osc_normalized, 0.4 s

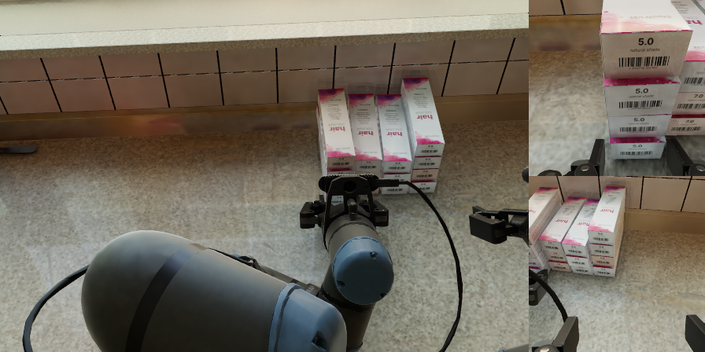R 549 -325 164, 76 12 -64, 15 -99 0, 88. L 682 -110 21, 83 -1 -56, -2 -100 0, 55. Camera 5 -3 897, 65 2 -76, -2 -100 -4

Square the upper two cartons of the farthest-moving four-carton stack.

[0.000, 0.000, 0.000, 0.000, 0.000, 0.000, -1.00, -0.067, 0.001, 0.001, 0.000, 0.000, 0.000, 0.42]
